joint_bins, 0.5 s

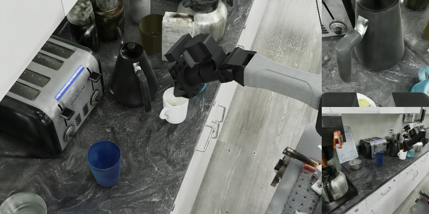R joints -3 118 108 -34 -3 2, 539 -16 95, 72 1 -69, -4 -100 -6, 10. Camera 194 686 1072, 30 -52 -80, -86 -51 1

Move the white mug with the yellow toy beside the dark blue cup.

128 127 126 130 128 129 0
